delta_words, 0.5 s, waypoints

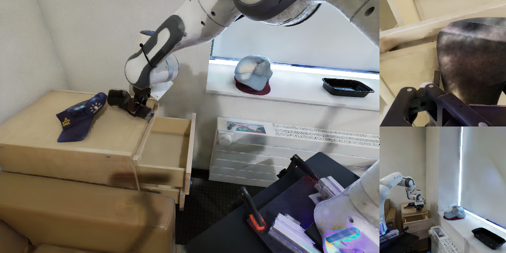R -201 487 691, -24 97 9, -34 1 -94, 79. Camera 485, 4 63 77, 100 -6 0

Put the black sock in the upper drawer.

R right 2 up 71 near 2 cw 1 close 40
